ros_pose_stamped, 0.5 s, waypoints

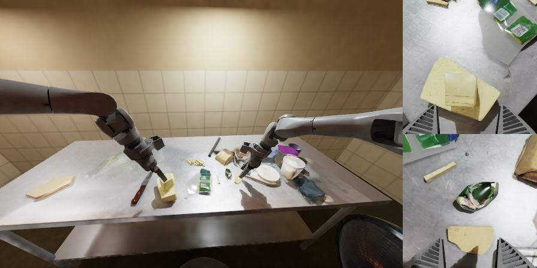R 557 -252 78, 14 27 -95, 89 -45 0, 64. L 460 220 181, 19 -18 -96, -68 -73 0, 74. Base. Camera 48 24 658, 86 -3 -50, -3 -100 0
right_pose: {position: {x: 0.5565, y: -0.2523, z: 0.0784}, orientation: {x: -0.841, y: -0.518, z: -0.131, w: 0.080}}
right_gripper: {position: 0.0644}
left_pose: {position: {x: 0.4601, y: 0.2204, z: 0.1810}, orientation: {x: 0.922, y: -0.363, z: 0.125, w: 0.049}}
left_gripper: {position: 0.0740}
base: {forward: 0.0000, left: 0.0000, turn_left: 0.000}

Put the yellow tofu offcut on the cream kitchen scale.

right_pose: {position: {x: 0.5635, y: -0.2377, z: 0.0201}, orientation: {x: -0.841, y: -0.520, z: -0.130, w: 0.080}}
right_gripper: {position: 0.0901}
left_pose: {position: {x: 0.4599, y: 0.2204, z: 0.1809}, orientation: {x: 0.922, y: -0.363, z: 0.124, w: 0.049}}
left_gripper: {position: 0.0746}
